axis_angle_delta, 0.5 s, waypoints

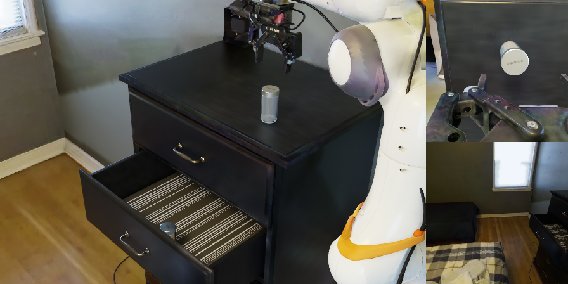R 516 -250 147, 0 0 -100, 100 1 0, 88. Camera -290 695 678, 63 -58 -52, -68 -74 0

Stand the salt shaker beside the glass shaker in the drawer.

position: 0.0 0.2 -3.1; rotation: -0.06 0.96 0.27 0.1
